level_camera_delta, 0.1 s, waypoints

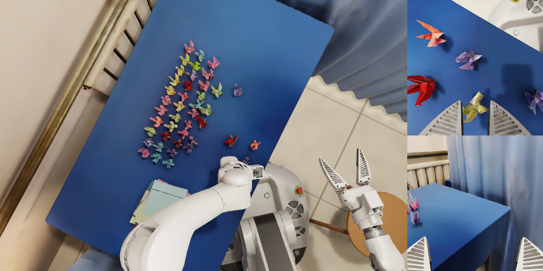R 447 1058 -15, -22 38 90, 97 0 24, 119. L 90 1175 -60, 3 100 5, 8 5 -100, 35. Camera 1269, -1 100 5, 100 1 0

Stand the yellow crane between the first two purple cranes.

L533496459500518493499
